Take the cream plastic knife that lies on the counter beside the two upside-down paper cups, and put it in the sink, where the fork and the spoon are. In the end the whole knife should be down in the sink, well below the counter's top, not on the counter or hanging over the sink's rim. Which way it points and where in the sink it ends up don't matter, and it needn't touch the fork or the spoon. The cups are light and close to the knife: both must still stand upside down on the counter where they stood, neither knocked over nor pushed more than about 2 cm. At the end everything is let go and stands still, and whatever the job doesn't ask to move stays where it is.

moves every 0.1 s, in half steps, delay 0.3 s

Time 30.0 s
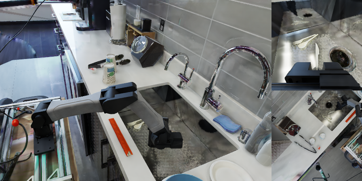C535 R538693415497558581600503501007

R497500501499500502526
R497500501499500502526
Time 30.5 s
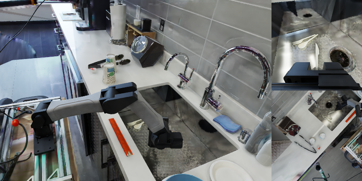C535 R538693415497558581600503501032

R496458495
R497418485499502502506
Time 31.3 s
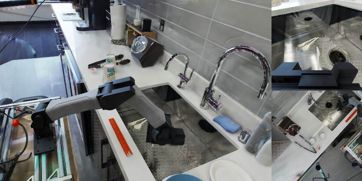C535 R539677411499558581600504499041

R482406461489508508500
R484440474490504506500
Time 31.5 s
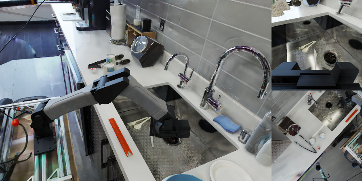C535 R541663407503558581600500496043

R484458483491502504500
R490464488493502501500
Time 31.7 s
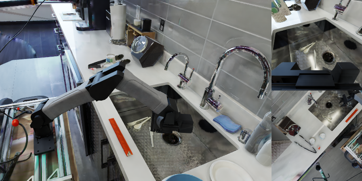C535 R540656405504559581600502494043

R497466489492502498500
R499466488491500495500
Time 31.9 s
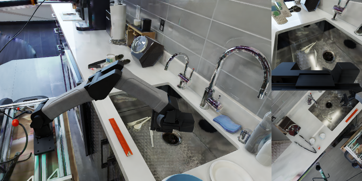C535 R539656404502560580600505493043

R501466489491500495500
R502466492494500495500
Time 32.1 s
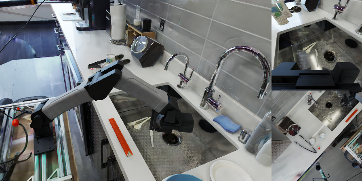C535 R538656404502560580600506493043

R503474495496502495500
R502488496
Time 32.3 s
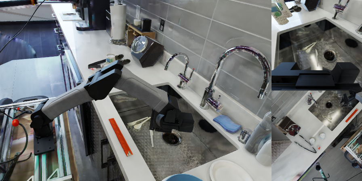C535 R538655403502561579600506493043

hold
R496514498
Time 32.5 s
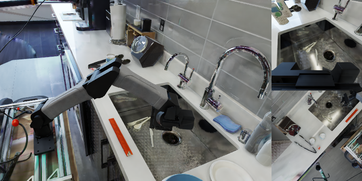C535 R539651403503562578600503493043

R496514500
R497514501
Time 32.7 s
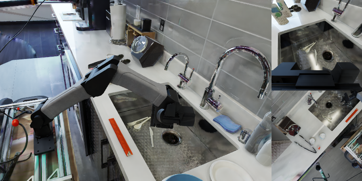C535 R539649402504562578600502493043

R497514501
R497512501
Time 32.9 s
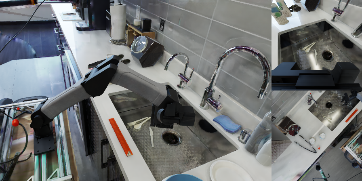C535 R539649402504563578600502493043

R497512501
R497510501
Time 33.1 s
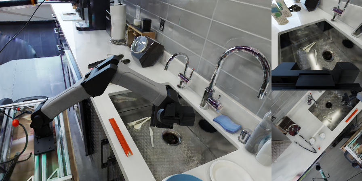C535 R539650402504563578600502493043

R497508501
R497508501
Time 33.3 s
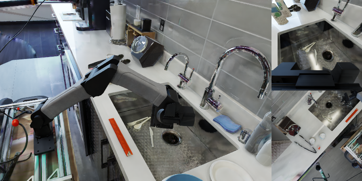C535 R539650402504563578600502493043

R497508501
R497506501
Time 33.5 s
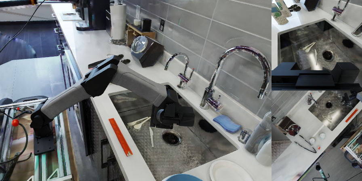C535 R539650402504563578600502492043

R500506500
R500506500
R500506500
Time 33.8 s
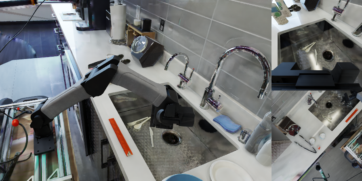C535 R539650402504563578600503492043

hold
hold
R502496501
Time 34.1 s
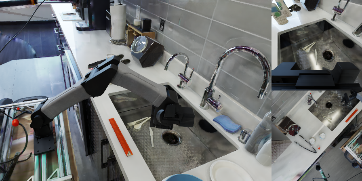C535 R538651402504563578600503492043

R502496501
R502496501
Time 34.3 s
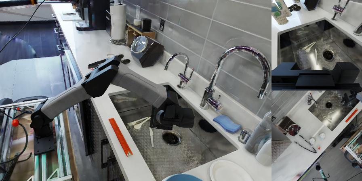C535 R538652402504563578600504492043

R502496501
R502496501
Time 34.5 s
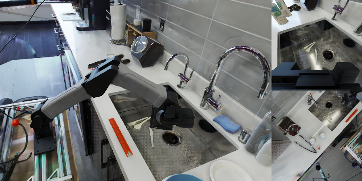C535 R538652402504563578600504492043

R502496501
R502496501
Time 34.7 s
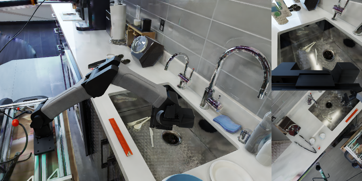C535 R538652402504563578600504492043

done
